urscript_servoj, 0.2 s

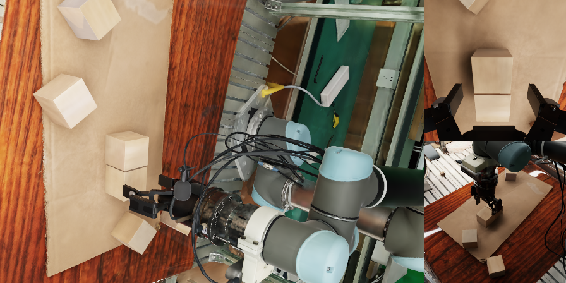R joints -1 -82 99 -105 -89 -99, 526 110 91, 0 1 -100, 98 19 0, 87. Camera 1077 -87 622, -81 11 -57, -58 -20 79
servoj([-0.0117, -1.4306, 1.7282, -1.8262, -1.5616, -1.7342])
rq_move(2)

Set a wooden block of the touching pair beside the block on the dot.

servoj([-0.0116, -1.4337, 1.7228, -1.8217, -1.5614, -1.7346])
rq_move(0)
